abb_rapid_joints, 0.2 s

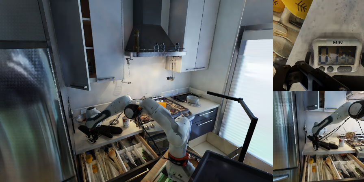R joints 13 60 6 -67 -4 131 102, 739 238 9, 5 6 -100, 99 9 5, 88. Camera -274 707 870, 64 -70 -33, -74 -68 0
MoveAbsJ [13.2,60.0,6.1,-66.5,-4.0,131.1,102.1], vmax, fine, tool0;
g_MoveTo 87.6;

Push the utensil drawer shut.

MoveAbsJ [13.1,60.2,6.3,-66.1,-4.0,130.7,102.0], vmax, fine, tool0;
